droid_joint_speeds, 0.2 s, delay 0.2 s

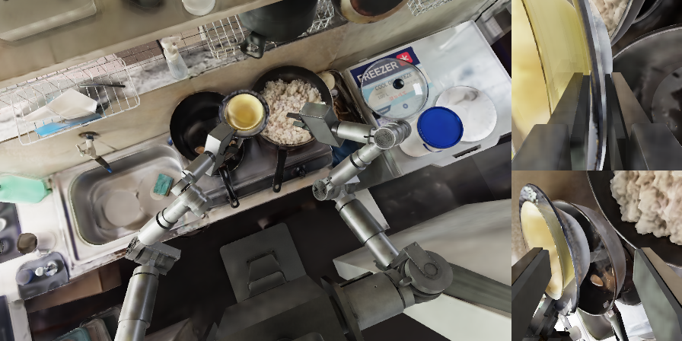R joints 154 -96 -60 -105 16 130 48, 552 -279 516, 63 48 -61, -48 -37 -79, 39. L joints -142 -102 147 -92 -23 75 68, 599 -84 467, 51 -63 -59, -37 46 -81, 6. Camera 276 -40 1353, 19 -7 -98, -36 -93 0

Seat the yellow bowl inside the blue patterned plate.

[-0.01, 0.05, -0.07, 0.01, 0.05, -0.02, 0.08, 0.53, -0.21, 0.01, 0.11, 0.37, -0.43, -0.32, 0.26, 1.00]
